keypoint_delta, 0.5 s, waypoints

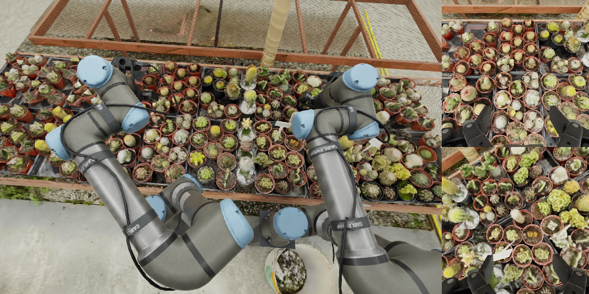R 378 683 517, 3 94 35, 85 16 -50, 87. L -286 634 532, 3 87 49, 100 0 -6, 88. Camera 1767, 2 89 46, 100 -2 0

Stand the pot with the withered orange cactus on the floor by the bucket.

R524564556546511504444511416
